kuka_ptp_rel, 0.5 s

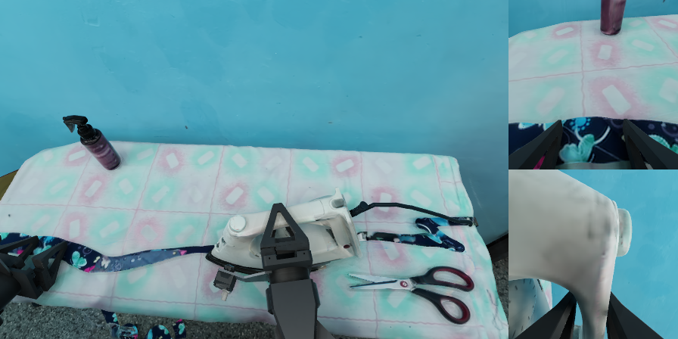R joints -9 37 46 -108 59 -2 37, 430 -150 117, 98 19 0, 0 4 100, 26. L joints -12 -17 8 103 18 -11 -31, 388 299 12, 87 -9 -48, -11 -99 -1, 61. Camera 239 -159 560, 52 10 -85, 8 -99 -7

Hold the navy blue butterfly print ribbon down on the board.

R: PTP_REL {A1 -0.46, A2 -0.62, A3 0.15, A4 -1.00, A5 0.10, A6 1.53, A7 0.65}
R: GRIP(0.0)
L: GRIP(61.0)
